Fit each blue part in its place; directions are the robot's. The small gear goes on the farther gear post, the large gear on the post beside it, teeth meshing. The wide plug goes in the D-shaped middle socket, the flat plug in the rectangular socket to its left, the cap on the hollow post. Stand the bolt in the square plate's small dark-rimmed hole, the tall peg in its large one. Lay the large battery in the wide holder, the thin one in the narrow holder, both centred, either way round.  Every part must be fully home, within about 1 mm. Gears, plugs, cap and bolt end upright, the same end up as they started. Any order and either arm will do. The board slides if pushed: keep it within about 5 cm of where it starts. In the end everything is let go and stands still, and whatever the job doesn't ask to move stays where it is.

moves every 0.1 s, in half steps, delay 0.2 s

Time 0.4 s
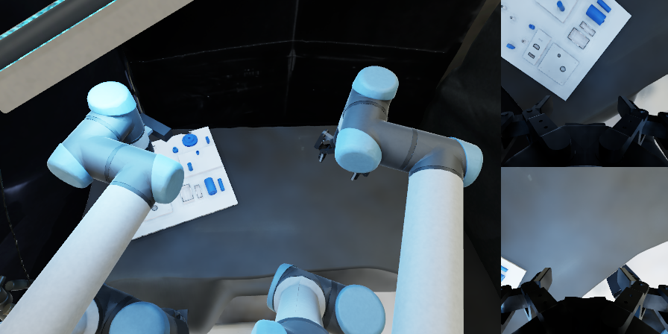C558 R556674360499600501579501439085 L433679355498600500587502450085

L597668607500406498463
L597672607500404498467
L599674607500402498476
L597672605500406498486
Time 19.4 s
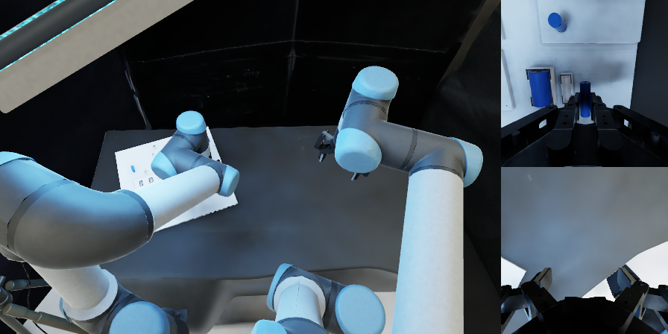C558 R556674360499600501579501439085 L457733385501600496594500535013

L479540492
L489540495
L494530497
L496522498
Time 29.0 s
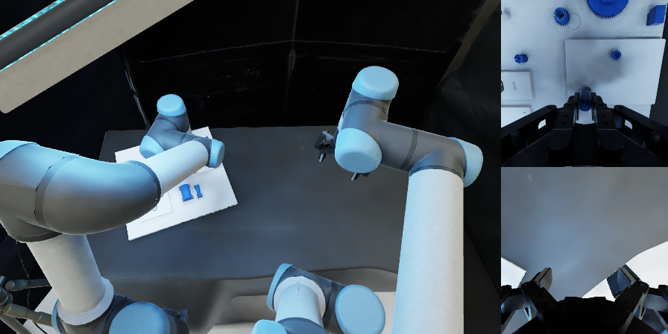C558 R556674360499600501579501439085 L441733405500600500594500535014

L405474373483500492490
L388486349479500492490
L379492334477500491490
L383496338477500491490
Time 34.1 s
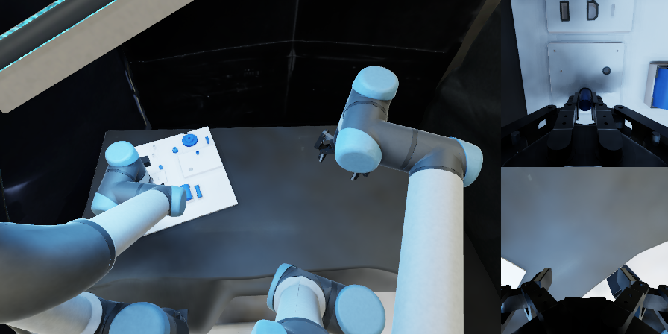C558 R556674360499600501579501439085 L414738366500600500594500535014

hold
L500498500500500500516
L500498500500500500516
L500498500500500500516
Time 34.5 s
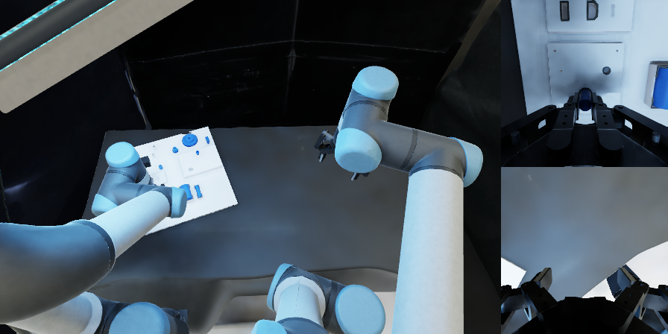C558 R556674360499600501579501439085 L414738366499600501594500535014

L500498500498500500516
L500482500498500500512
L500464502
L503438506
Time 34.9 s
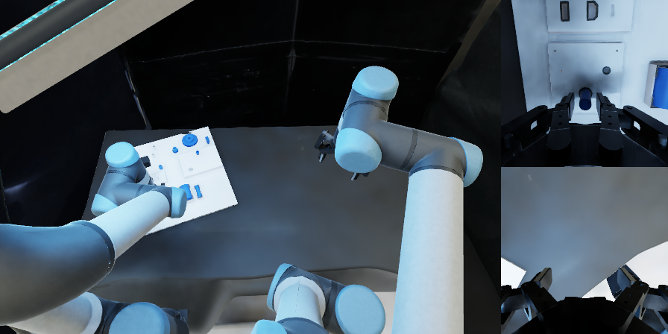C558 R556674360499600501579501439085 L414738366499600501594500535030

L505416511
L523428543
L542446575
L566470618
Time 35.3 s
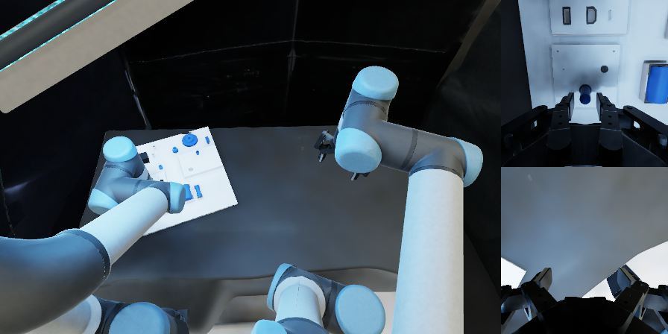C558 R556674360499600501579501439085 L414732367499600500594501535030

L586490650
L600502674
L608510687
L613514696
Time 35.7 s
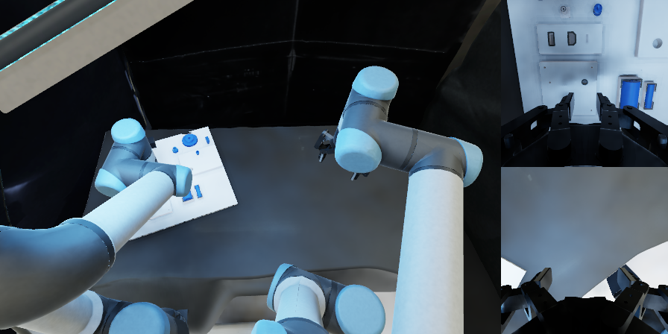C558 R556674360499600501579501439085 L421727378499600500594501535030

L615516698
L610516689
L603518678
L583530642
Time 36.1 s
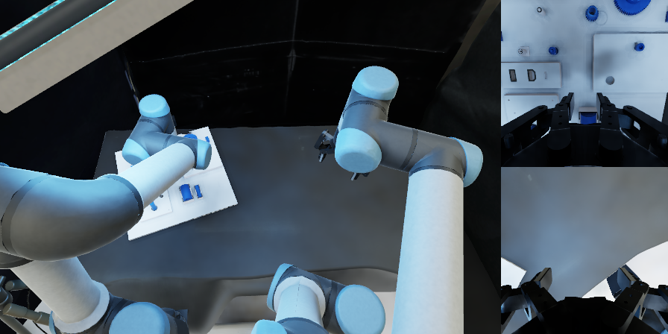C558 R556674360499600501579501439085 L434728401499600501594500535030

L564544610
L540552571
L526554541
L514542522
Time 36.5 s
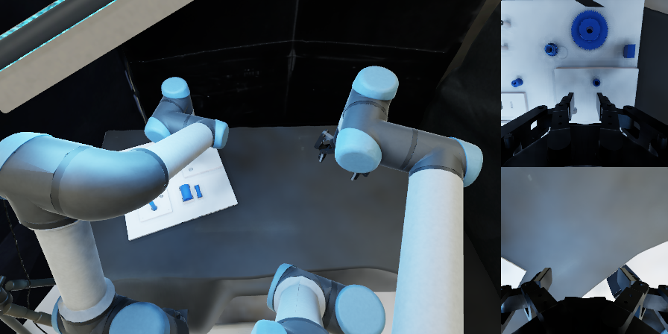C558 R556674360499600501579501439085 L444730420499600501594500535030

L507530511
L503518506
L502512504
L502506504
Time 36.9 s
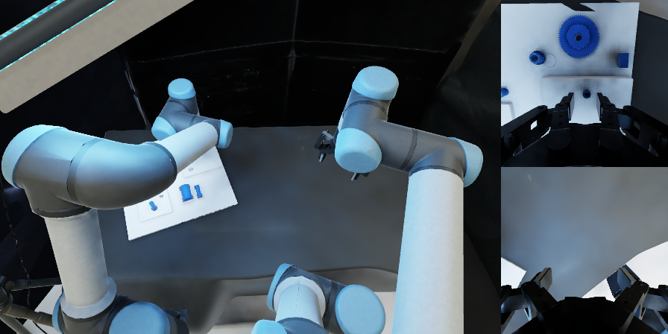C558 R556674360499600501579501439085 L446735423499600500594501535030

L502504502
hold
hold
hold
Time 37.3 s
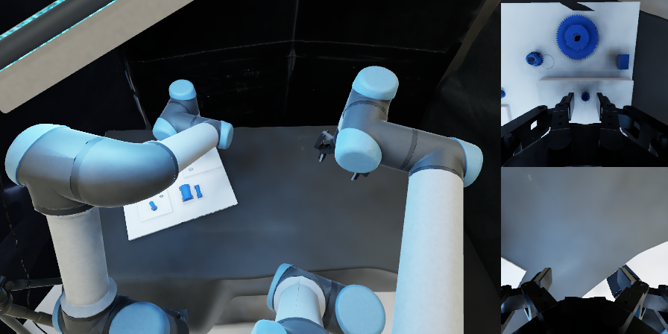C558 R556674360499600501579501439085 L446736424499600500594500535030

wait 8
L500508500
L498520500
L498528500
L498536500
L498532498
L498526498
L498520498
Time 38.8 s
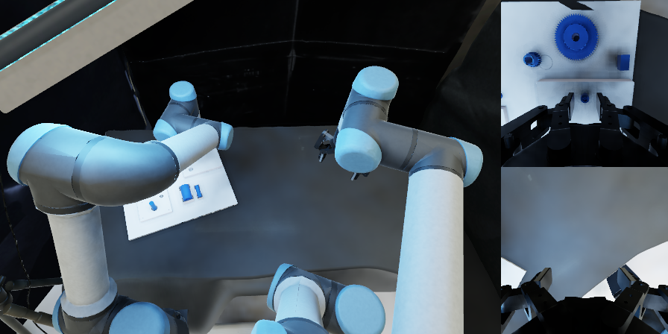C558 R556674360499600501579501439085 L446738424500600501594500535030

L498514498
L498512498
L498510498
L498506498
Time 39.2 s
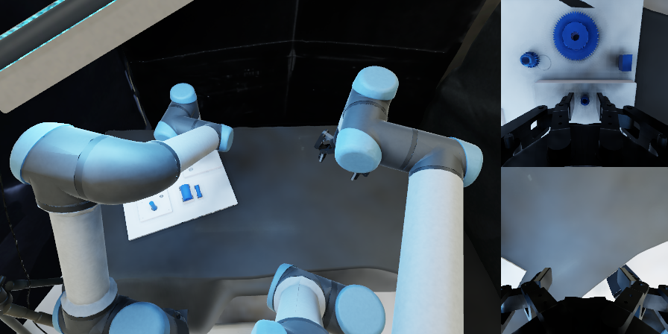C558 R556674360499600501579501439085 L446740424500600501594500535030

hold
hold
hold
hold
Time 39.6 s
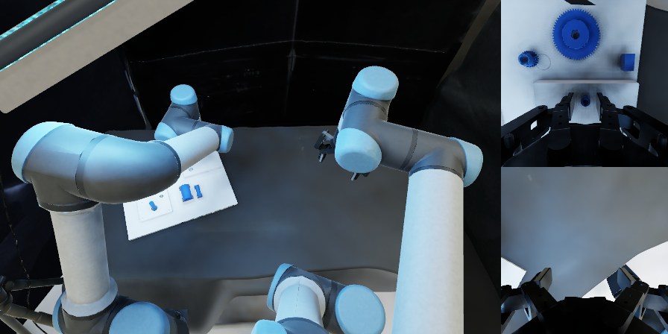C558 R556674360499600501579501439085 L446741423499600500594500535030

hold
L500498502500500498469
L500498502500500498469
L500498502500500498469
hold
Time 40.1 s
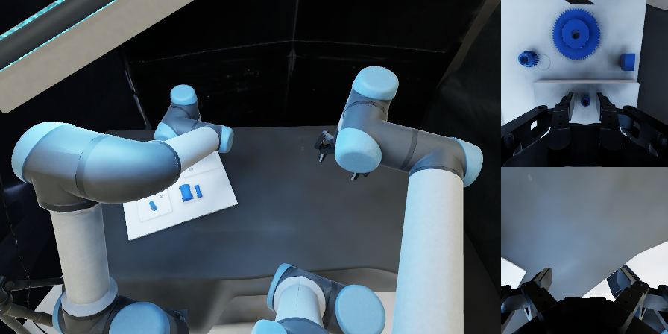C558 R556674360499600501579501439085 L446741423500600500594500535030

L500498502500500500480
L500498502500500500489
L500482502500500500488
L500464500500500500488
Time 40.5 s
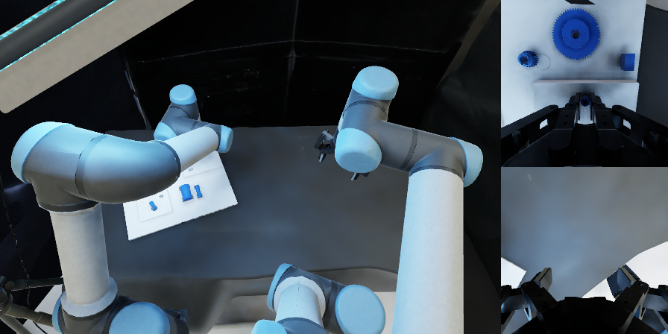C558 R556674360499600501579501439085 L446741423500600500594500535011

L496440496
L495418491
L474428459494500497490
L454442428488500497490
L426462385481500494490
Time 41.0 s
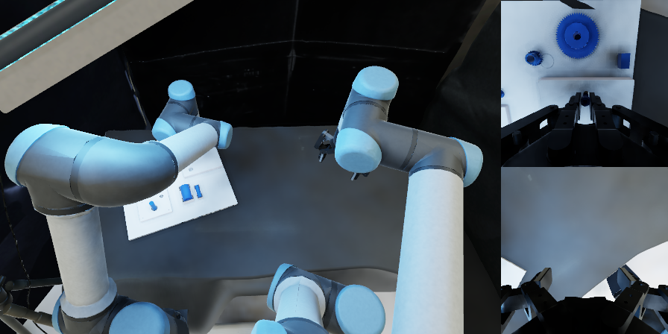C558 R556674360499600501579501439085 L446735423500600500594500535011

L406478351475500491490
L390488327471500491490
L382494312469500489490
L385496316471500489490
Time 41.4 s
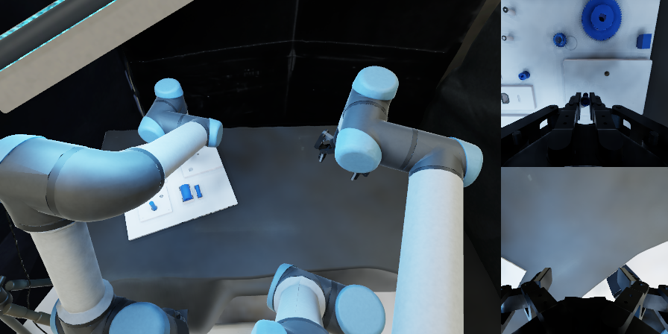C558 R556674360499600501579501439085 L438730412502600493594500535011

L393498323471500489490
L413512356477500491490
L434524386483500494490
L458538425488500497490
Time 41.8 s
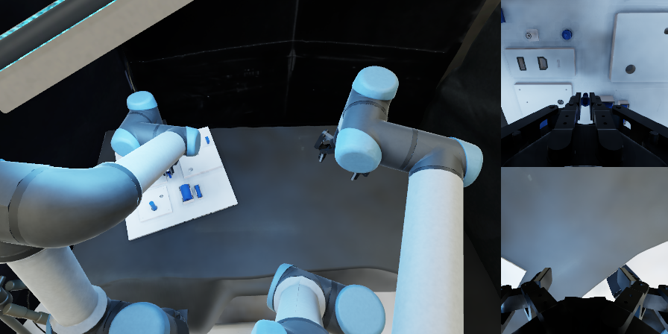C558 R556674360499600501579501439085 L424730390507598481594500535011

L475546453494500497490
L487546474
L493544487
L497532492
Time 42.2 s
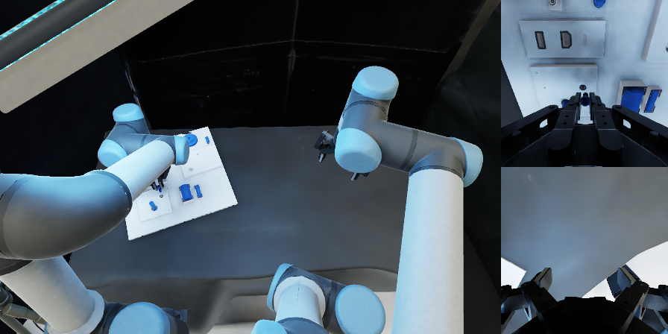C558 R556674360499600501579501439085 L418733380509596475594500535011

L499522494
L500514496
L500510496
L500506496
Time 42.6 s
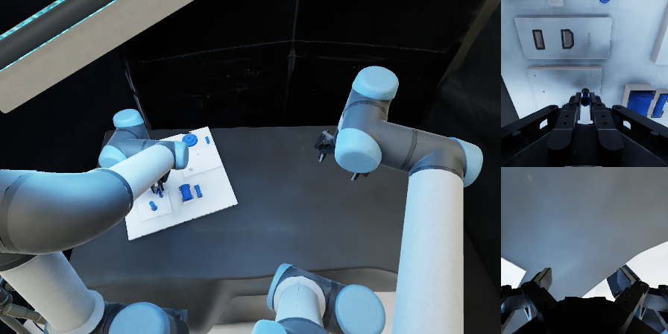C558 R556674360499600501579501439085 L417737379509596475594500535011

L500504496
hold
hold
hold
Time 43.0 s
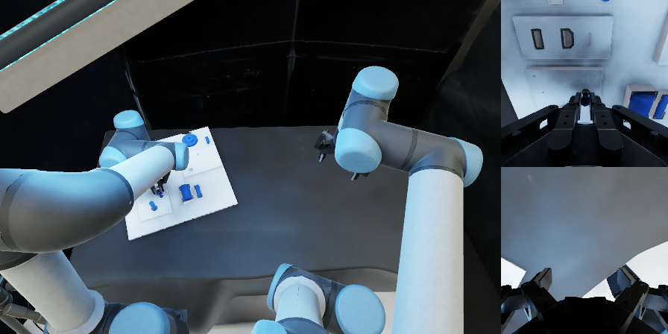C558 R556674360499600501579501439085 L417738379509596475594500535011

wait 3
L502500502
L502502502
L502504502
L502506502
L502504504
L502504504
L502504504
L501504506
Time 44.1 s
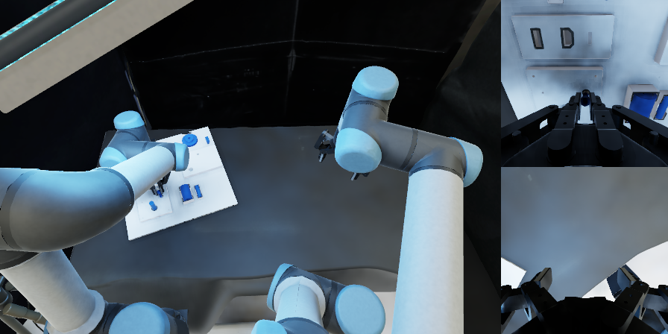C558 R556674360499600501579501439085 L417739379509596475594500535011

L501502506504500502490
L501502506506500503490
L502502502513500506490
L502502498519500508490
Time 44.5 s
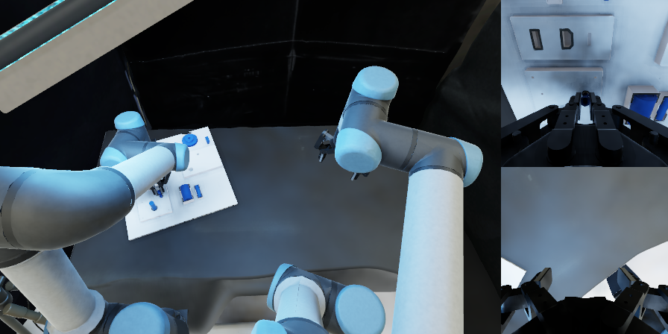C558 R556674360499600501579501439085 L417739379509596475594500535011

L502500496525500509490
L502498496527500511490
L502498498521500508490
L502498498519500508490
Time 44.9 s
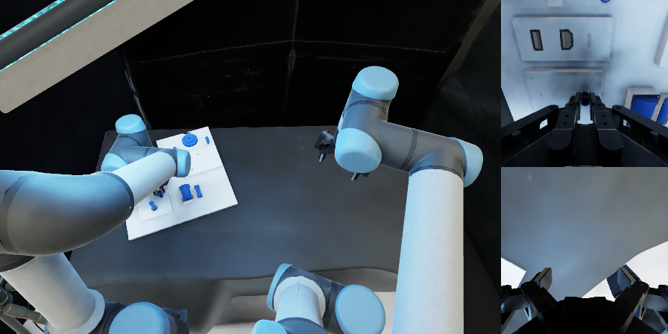C558 R556674360499600501579501439085 L418740379507598481594501535011

L502498498519500506490
L502500498519500506490
L502500498519500506490
L502500498517500506490
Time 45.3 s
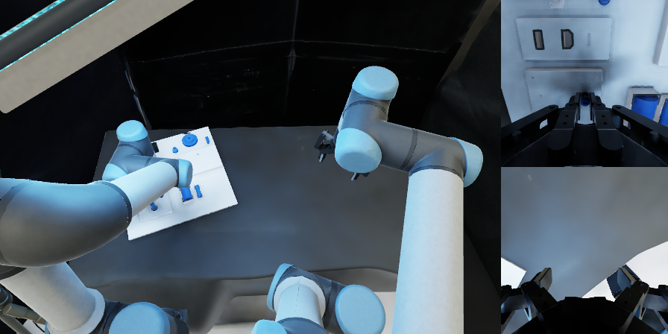C558 R556674360499600501579501439085 L418740378503599489593501536011

L502502498515500506490
L502502498513500506490
L502502498512500503490
L502502500508500503490
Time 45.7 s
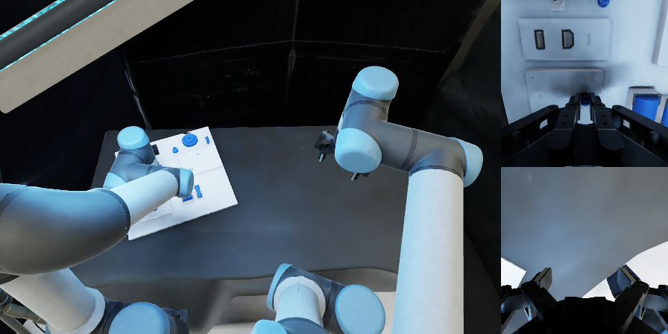C558 R556674360499600501579501439085 L418741378501600496593501536011

L500502500
hold
hold
hold
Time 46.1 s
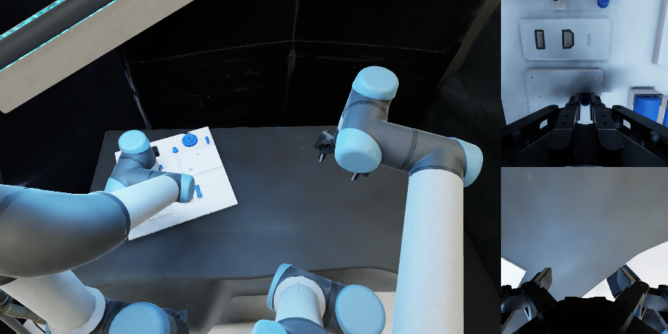C558 R556674360499600501579501439085 L418741378500600500593501536011

hold
hold
L500498500502500500516
L500498500502500500516
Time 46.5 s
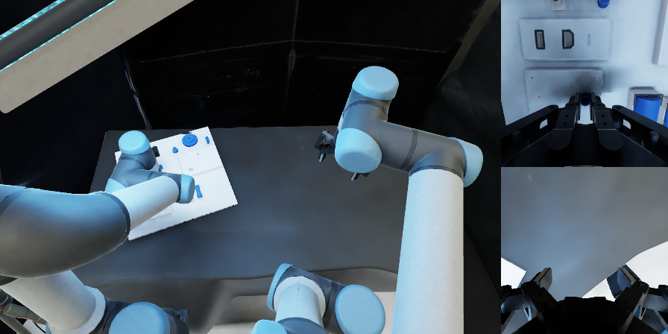C558 R556674360499600501579501439085 L418741378499600500593501536011

L500498500500500500516
L500500500500500500516
L500484500500500500511
L500470500
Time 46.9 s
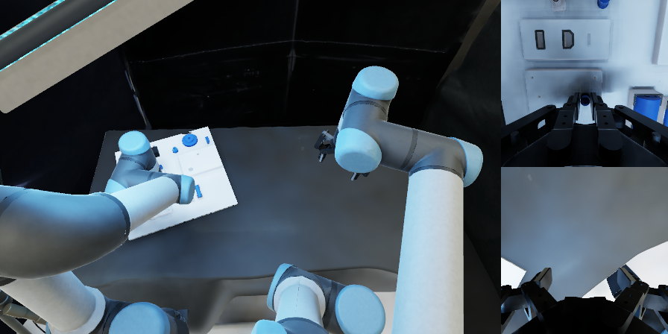C558 R556674360499600501579501439085 L418741378499600501593500536021

L507454513
L515444526
L535454562
L556468597
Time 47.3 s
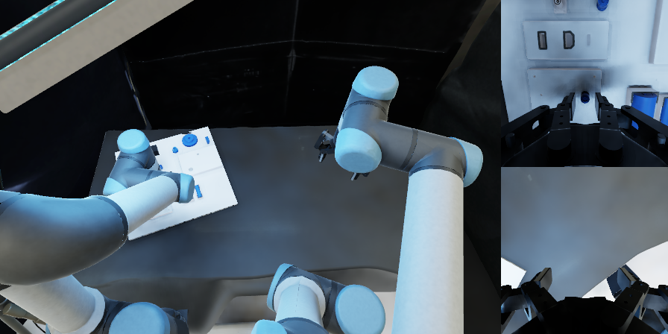C558 R556674360499600501579501439085 L418738378499600501593500536027

L576482631
L589492657
L600500672498498500500
L605502681
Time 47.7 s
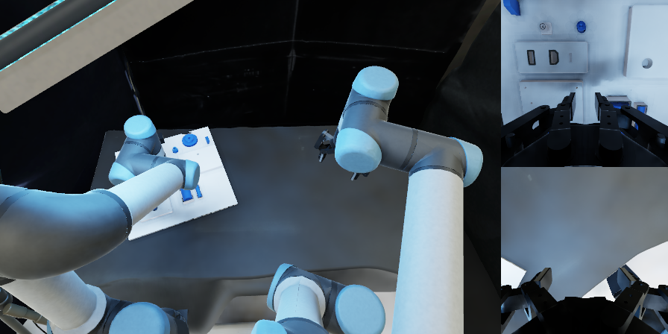C558 R556674360499600501579501439085 L424733388499600501593500536027

L606504685
L608506685498496500500
L607506681
L603508676
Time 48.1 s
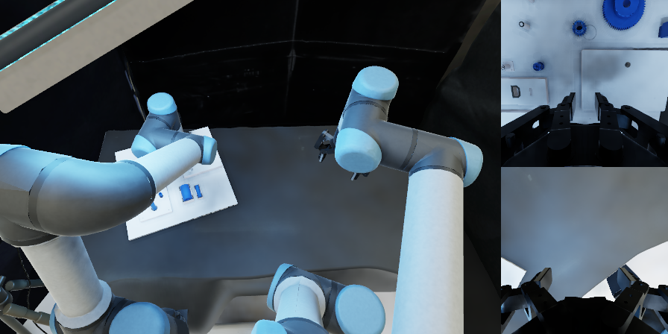C558 R556674360499600501579501439085 L436733409499600501593500536027

L592510655
L580512634
L558522595
L539530563
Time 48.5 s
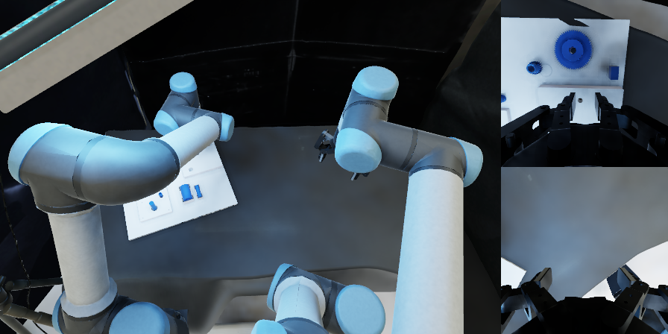C558 R556674360499600501579501439085 L448733430499600501593500538027

L522528537
L512524519
L505516509
L504512504
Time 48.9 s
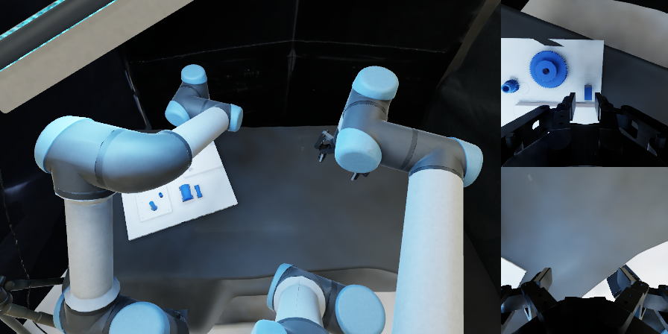C558 R556674360499600501579501439085 L454735440499600501593500538027

L502508502
L502508500
L500504500
hold
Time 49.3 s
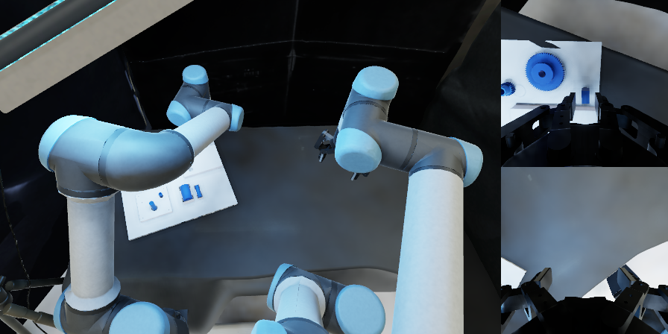C558 R556674360499600501579501439085 L454736441499600501593500538027

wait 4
L500504500
L500510498
L500522498
L500532498
L500534498
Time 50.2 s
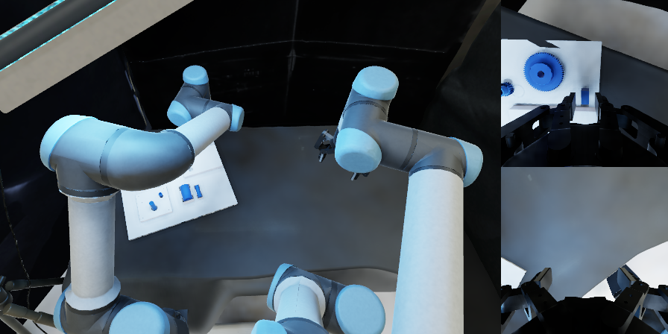C558 R556674360499600501579501439085 L454737441499600500593500538027

L500530498
L500522498
L500516498
L500510498
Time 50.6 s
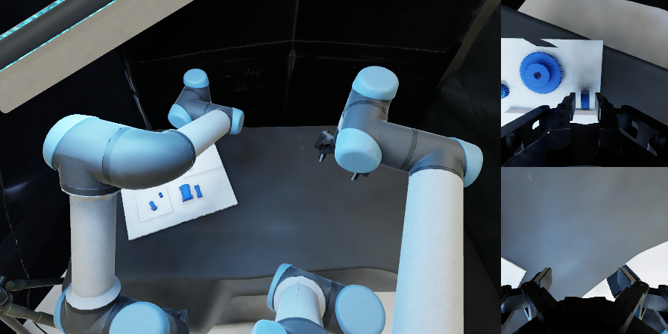C558 R556674360499600501579501439085 L454740441499600500593500538027

L500508498
L500506500
L500504500
hold
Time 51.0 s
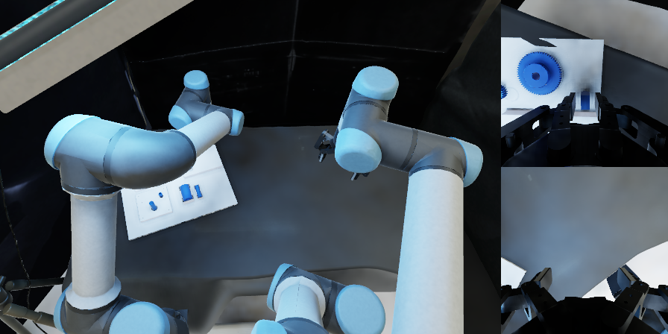C558 R556674360499600501579501439085 L454741440499600500593500538027

hold
hold
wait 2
L500500500500498500473
L500500500500498500473
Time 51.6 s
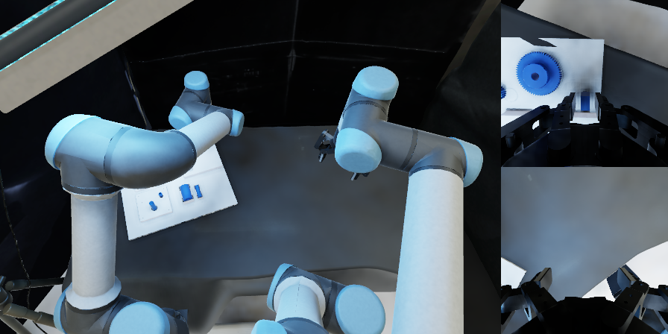C558 R556674360499600501579501439085 L454742440499600500593500538027

L500500500500498500473
hold
L500500500500500500484
L500500500500500500489
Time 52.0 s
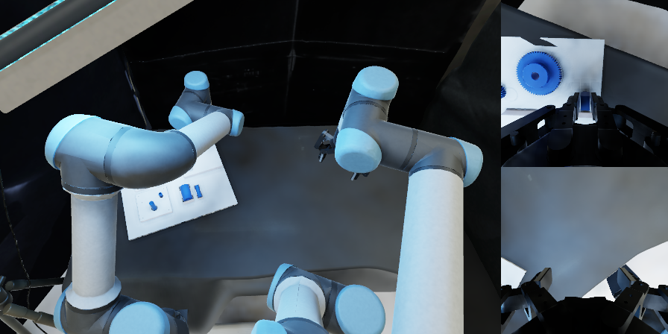C558 R556674360499600501579501439085 L454742440499600500592500538014

L500482500500500500489
L500466500500500500489
L491448491
L482432484498500498490
L449440454496502498490
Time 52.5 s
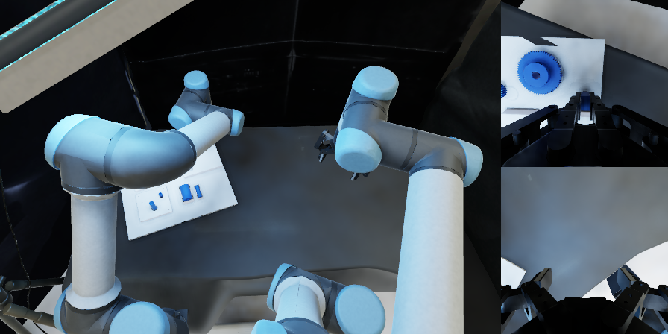C558 R556674360499600501579501439085 L454741440499600500592501539011

L418454427494502495490
L385470395490502495490
L361480372489502495490
L345486358489502495490
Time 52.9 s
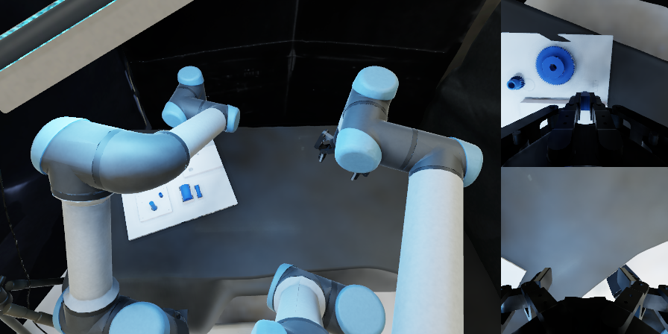C558 R556674360499600501579501439085 L450735436500600498593501538011

L337488351489502495490
L334490347487502494490
L334492347487504494490
L347494356489504495490
